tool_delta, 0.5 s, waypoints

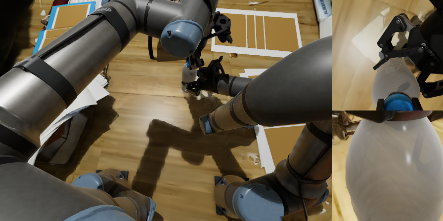R 72 656 391, -73 50 47, 54 0 84, 58. L 75 531 380, 0 100 3, 29 3 -96, 31. Camera 757, -3 94 34, 100 3 0

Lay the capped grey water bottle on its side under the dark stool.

R500500500500500500460 L500499496500500500469
